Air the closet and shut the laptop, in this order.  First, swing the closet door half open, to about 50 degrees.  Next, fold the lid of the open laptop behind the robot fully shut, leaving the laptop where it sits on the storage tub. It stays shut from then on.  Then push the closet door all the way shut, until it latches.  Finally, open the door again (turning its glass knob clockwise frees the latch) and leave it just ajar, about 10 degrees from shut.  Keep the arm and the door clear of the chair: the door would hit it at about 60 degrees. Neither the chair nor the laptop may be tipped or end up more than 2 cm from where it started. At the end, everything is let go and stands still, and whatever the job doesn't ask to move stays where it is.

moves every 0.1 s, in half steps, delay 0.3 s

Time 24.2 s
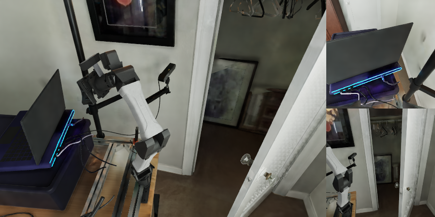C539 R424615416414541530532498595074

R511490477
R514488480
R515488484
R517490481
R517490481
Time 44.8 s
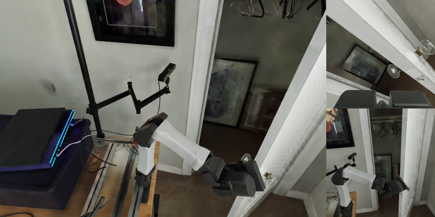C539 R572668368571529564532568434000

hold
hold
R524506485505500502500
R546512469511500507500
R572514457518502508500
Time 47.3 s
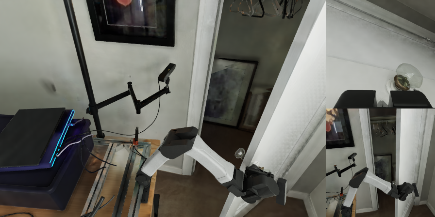C539 R598682376568525569512589456000

R471464561487486469500
R477466559487490469500
R480470562484490467500
R473474573484490467500
R482472562487492471500
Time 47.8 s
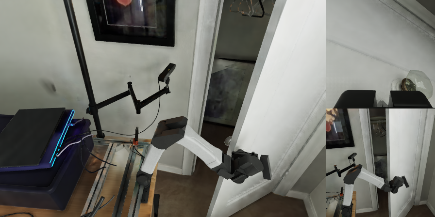C539 R590680395561522576527584454000

R484470563487492469500
R487470564487492469500
R482472574486492467500
R485472560489492470500
R487470564489492470500
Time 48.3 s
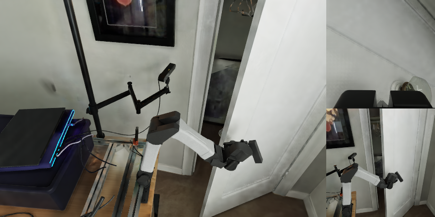C539 R584679408557522579539577450000

R490472567489492470500
R485472582489492468500
R487472566490492472500
R488472574492490471500
R488472579492490471500
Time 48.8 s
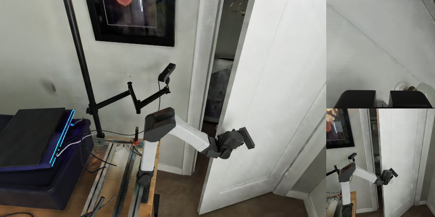C539 R581679421555522581550568447000

R489472582490490467500
R494472561494494470500
R496472565494494470500
R498472571494494470500
R500472583493492469500
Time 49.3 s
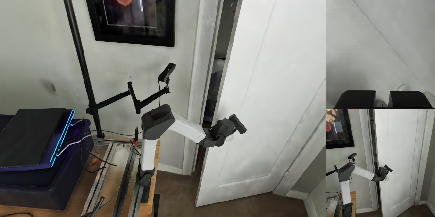C539 R577678438551522583562558447000

R505470568494494472500
R514468569496494472500
R517470577496492470500
R517474589496490470500
R515478571495492474500
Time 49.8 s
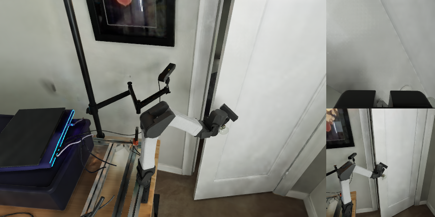C539 R573678451548521585571547448000

R517478577495492474500
R517478579494492472500
R519478589494492472500
R515484571496494478500
R515488571495494479500
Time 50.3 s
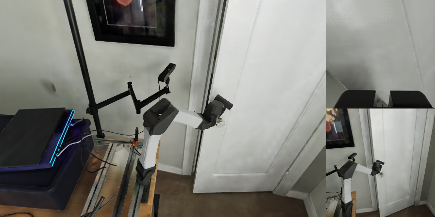C539 R573676466544519588580535452000

R517488577494492477500
R521486590493490475500
R515488571495492480500
R516488575495492479500
R517490577495492479500
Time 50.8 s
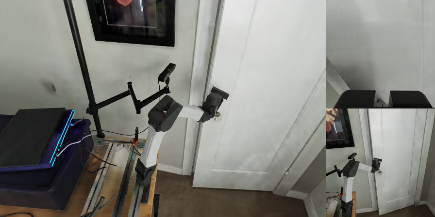C539 R575675481541518589587522455000

R522490568495494480500
R518494568495492480500
R515500567494492483500
R519500565494492483500
R516500562493492486500
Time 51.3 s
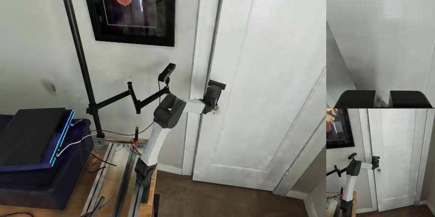C539 R577673496538515591591510460000

R512502553493494487500
R510502547494494489500
R509502537497496492500
R508504529
R505498521
